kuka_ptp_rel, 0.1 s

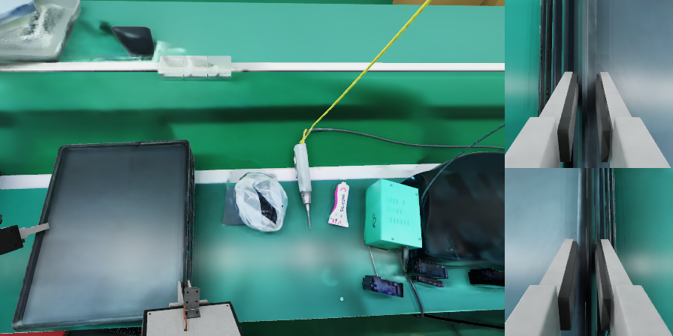R joints 132 -95 -144 -104 9 96 67, 405 51 144, 60 29 -75, 3 -94 -34, 9. L joints -101 -89 90 -121 -22 102 -19, 538 379 143, 47 -35 -81, 3 -91 41, 9. Camera 403 -68 741, 41 -5 -91, -4 -100 4

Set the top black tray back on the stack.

R: PTP_REL {A1 0.04, A2 0.03, A3 0.04, A4 -0.03, A5 0.06, A6 -0.05, A7 -0.05}
R: GRIP(35.0)
L: PTP_REL {A1 0.02, A2 -0.01, A3 -0.02, A4 -0.05, A5 -0.01, A6 -0.01, A7 -0.05}
L: GRIP(34.6)
